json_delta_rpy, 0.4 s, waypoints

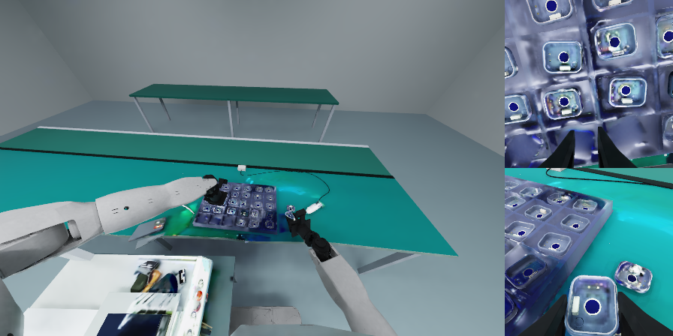R 509 -144 77, 86 32 -40, 35 -94 1, 39. L 574 231 106, 17 -6 -98, -28 -96 1, 18. Base. Camera 158 59 777, 72 0 -70, 0 -100 0

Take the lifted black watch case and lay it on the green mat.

{"right": {"position": {"x": -5.2, "y": -69.9, "z": -5.9}, "rotation": {"roll": 0.1, "pitch": -0.5, "yaw": -18.4}, "grip": 0.36}, "left": {"position": {"x": 15.0, "y": 79.8, "z": -11.8}, "rotation": {"roll": 0.3, "pitch": 0.1, "yaw": 6.1}, "grip": 0.21}}
